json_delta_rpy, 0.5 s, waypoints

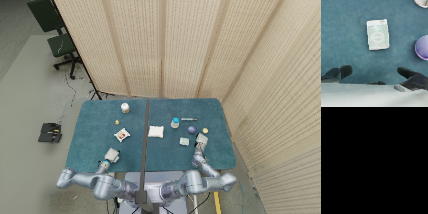R 382 -345 96, 12 40 -91, 96 -30 0, 73, tips -16 89 122, -32 149 129, -32 79 85, -47 75 75, -63 69 70. L 276 319 17, 7 16 -98, 81 -59 -4, 96, tips 5 73 131, 21 157 136, 27 73 101, 42 71 88, 56 65 74. Camera -137 -44 1399, 55 -1 -84, 0 -100 1

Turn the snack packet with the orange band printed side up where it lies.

{"right": {"rotation": {"roll": 0.0, "pitch": -0.1, "yaw": 0.0}, "grip": 0.79, "thumb": {"thumb_x": 0.2, "thumb_y": 0.6, "thumb_z": -0.5}, "index": {"index_x": 0.0, "index_y": -0.7, "index_z": 0.1}}, "left": {"position": {"x": 43.6, "y": -43.4, "z": 38.9}, "rotation": {"roll": 0.1, "pitch": 2.1, "yaw": -1.8}, "grip": 0.98, "thumb": {"thumb_x": 0.0, "thumb_y": 0.1, "thumb_z": -0.1}, "index": {"index_x": 0.0, "index_y": -0.2, "index_z": 0.1}}}
